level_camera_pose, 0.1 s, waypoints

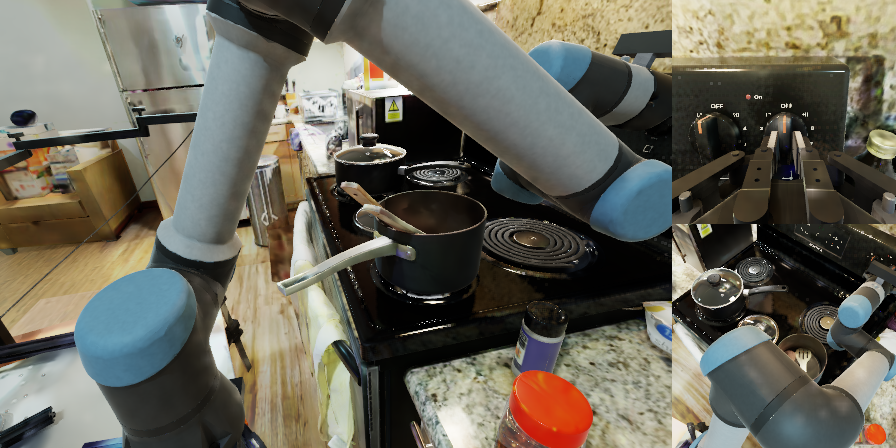R 522 115 492, 94 29 18, 18 1 -98, 14. Camera 404, -3 44 90, 100 8 0
R630529373594529518518501402014

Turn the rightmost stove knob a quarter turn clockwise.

R630528373594529518502547412014
